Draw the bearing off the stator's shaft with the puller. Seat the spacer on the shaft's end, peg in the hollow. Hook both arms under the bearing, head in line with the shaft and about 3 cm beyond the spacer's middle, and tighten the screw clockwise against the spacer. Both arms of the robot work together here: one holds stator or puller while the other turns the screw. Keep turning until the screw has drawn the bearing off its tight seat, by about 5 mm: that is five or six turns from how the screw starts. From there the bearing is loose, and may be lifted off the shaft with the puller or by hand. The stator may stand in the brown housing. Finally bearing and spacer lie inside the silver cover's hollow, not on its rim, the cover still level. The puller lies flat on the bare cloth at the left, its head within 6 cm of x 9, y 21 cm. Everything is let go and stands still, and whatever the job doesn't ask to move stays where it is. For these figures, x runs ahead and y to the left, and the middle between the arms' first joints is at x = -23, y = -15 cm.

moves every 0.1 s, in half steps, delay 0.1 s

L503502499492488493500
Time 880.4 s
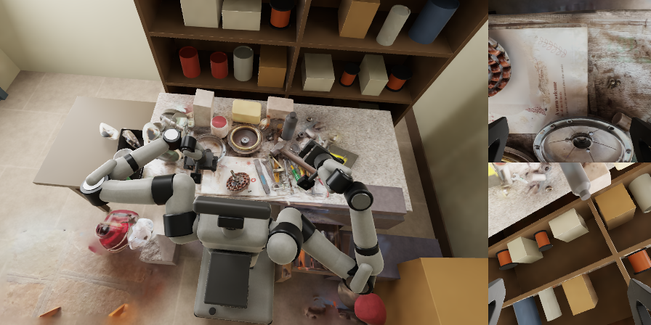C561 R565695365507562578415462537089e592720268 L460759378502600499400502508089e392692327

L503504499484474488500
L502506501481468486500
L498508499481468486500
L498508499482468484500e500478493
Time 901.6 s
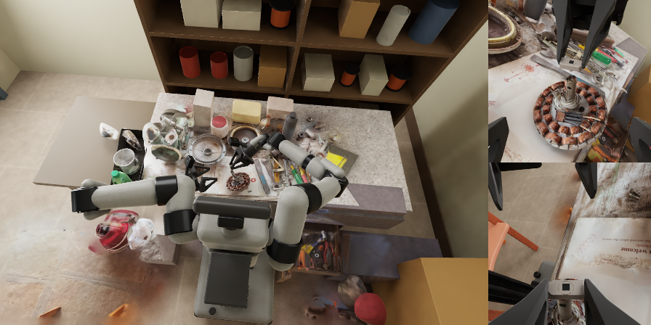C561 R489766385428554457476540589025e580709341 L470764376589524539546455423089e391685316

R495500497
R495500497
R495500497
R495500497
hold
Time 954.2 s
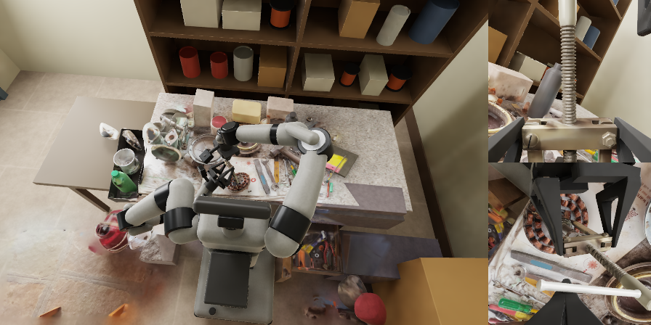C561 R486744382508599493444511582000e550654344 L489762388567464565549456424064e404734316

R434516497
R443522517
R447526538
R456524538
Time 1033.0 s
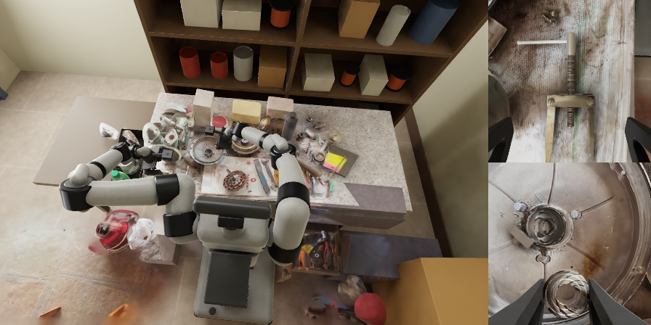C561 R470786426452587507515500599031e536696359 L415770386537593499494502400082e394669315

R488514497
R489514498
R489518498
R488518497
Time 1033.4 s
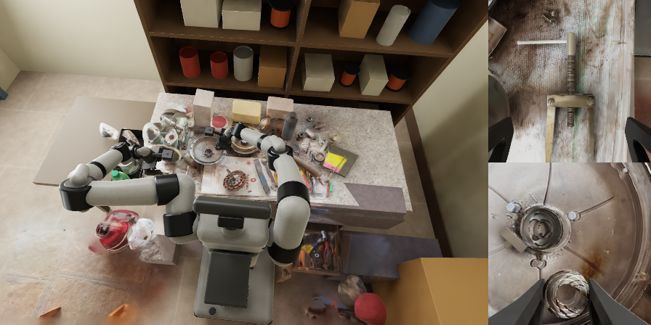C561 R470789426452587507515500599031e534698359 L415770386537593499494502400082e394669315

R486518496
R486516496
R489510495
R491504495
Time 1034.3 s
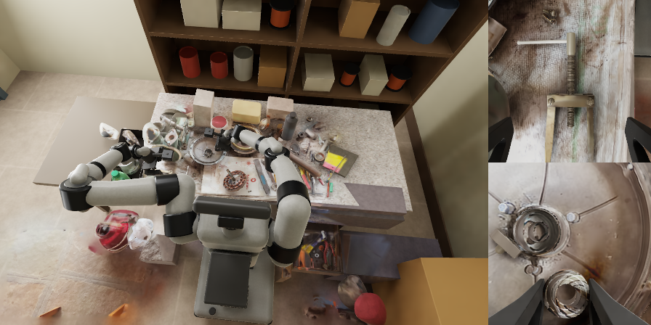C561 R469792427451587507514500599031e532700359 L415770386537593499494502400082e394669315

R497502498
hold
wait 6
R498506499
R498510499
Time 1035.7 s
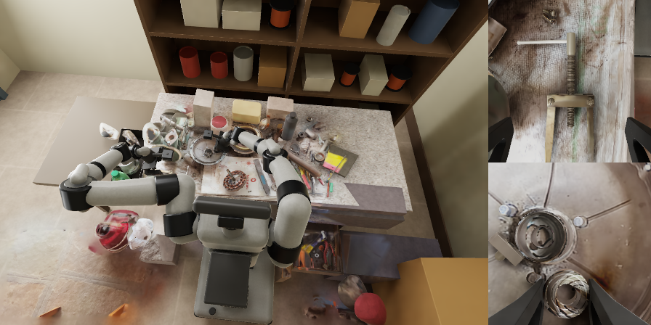C561 R467794426451587506512500599031e530702359 L415770386537593499494502400082e394669315

R502508501
R504508500
R504508500
R504510500
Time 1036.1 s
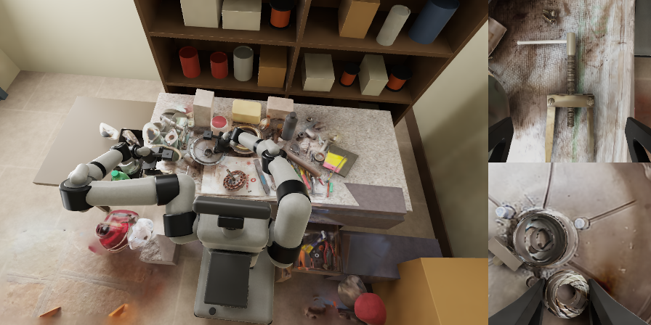C561 R467795426450587506511500599031e529703359 L415770386537593499494502400082e394669315

R505514499
R500500500500500500490
R500500500
hold
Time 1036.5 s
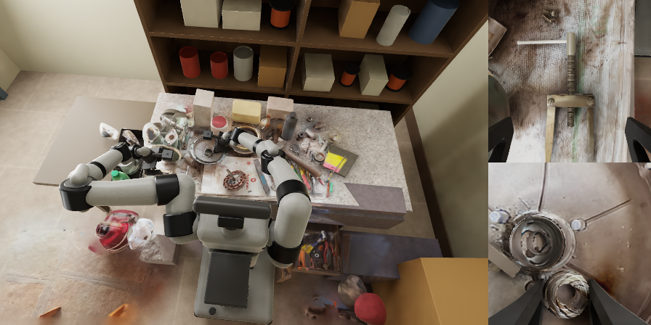C561 R466796426450586507511499599031e529703359 L415770386537593499494502400082e394669315

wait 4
R503500499500500500514
R500500500500500500512
R502500501500500500510
hold
hold
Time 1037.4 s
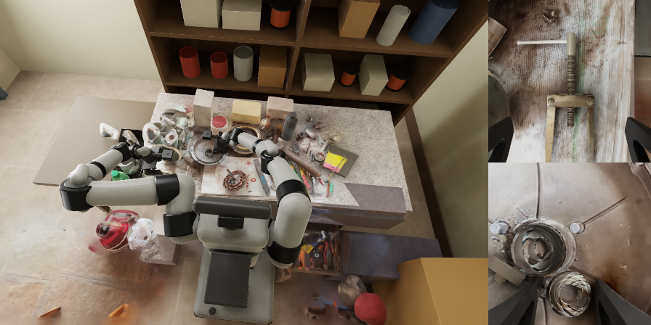C561 R466795426450586506511499599041e528703359 L415770386537593499494502400082e394669315

hold
hold
R500484500
R500468500
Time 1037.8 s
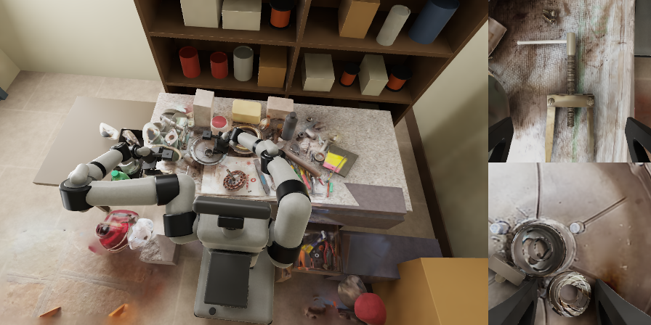C561 R466795426449586506511500599041e529702359 L415770386537593499494502400082e394669315

R503442502
R511426505
R521416504502502497516
R531412500502502497516
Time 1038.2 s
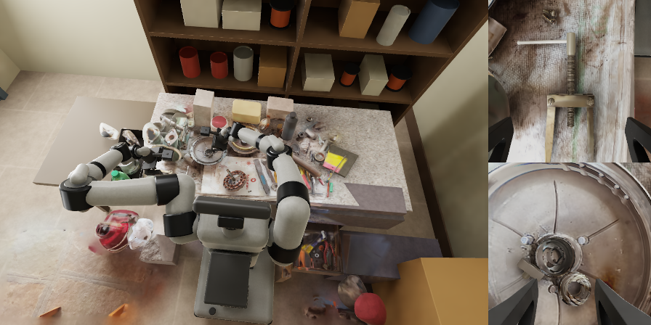C561 R465784424448585504510501600045e534696359 L415770386537593499494502400082e394669315

R534410497503502495521
R537408497503502495514
R525446501504502498507
R516482505
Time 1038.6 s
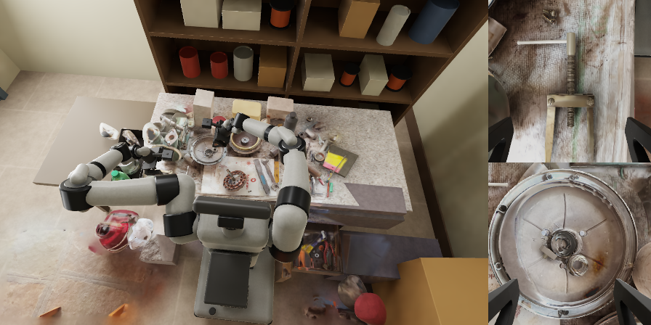C561 R469766423449586506510500600069e542684358 L415770386537593499494502400082e394669315

R507504500
R501504498
R501504498
R502504497
R503502499
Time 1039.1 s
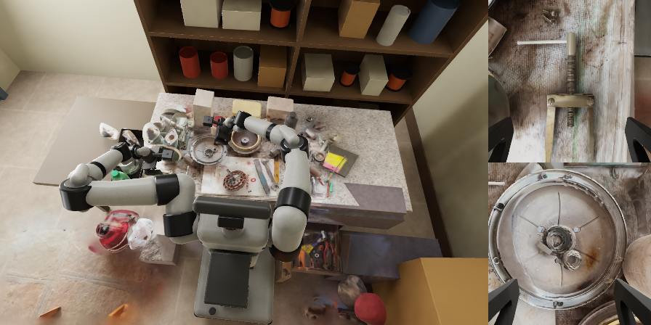C561 R470765424449586507511498599069e543682358 L415770386537593499494502400082e394669315

hold
hold
hold
hold
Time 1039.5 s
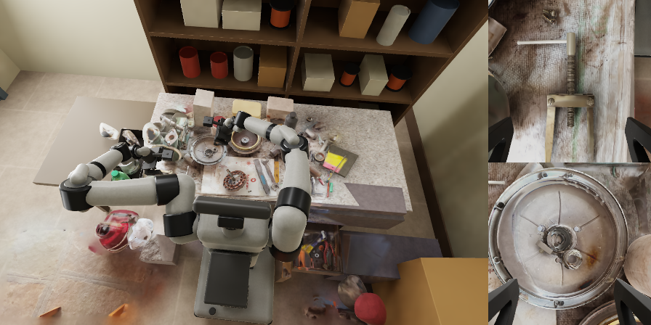C561 R470765423449586507511498599069e543682358 L415770386537593499494502400082e394669315

hold
hold
hold
hold
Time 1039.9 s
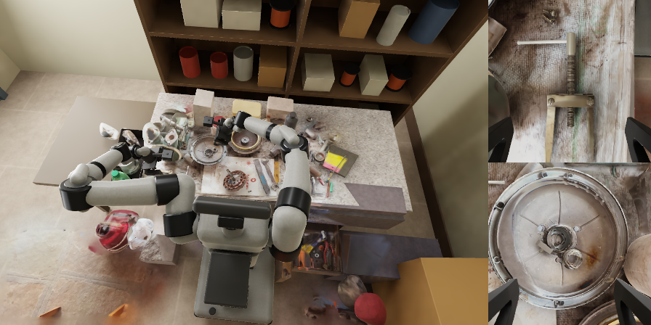C561 R470765423449586507511498599069e543682358 L415770386537593499494502400082e394669315

hold
hold
hold
hold
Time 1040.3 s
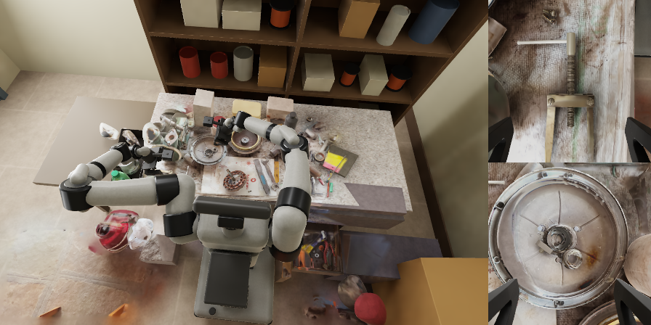C561 R470765423449586507511498599069e543682358 L415770386537593499494502400082e394669315

done
